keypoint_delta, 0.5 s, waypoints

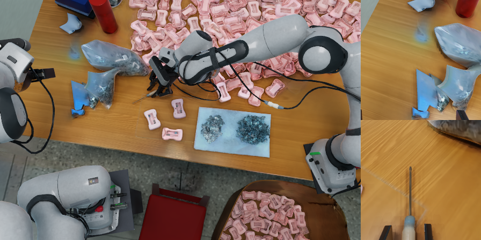R -120 1159 469, -60 72 -34, -49 0 87, 35. L -438 791 373, -9 88 47, 99 2 16, 90. Camera 1179, 0 96 28, 100 0 0

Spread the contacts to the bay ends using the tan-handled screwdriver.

R509466505504501497500502505
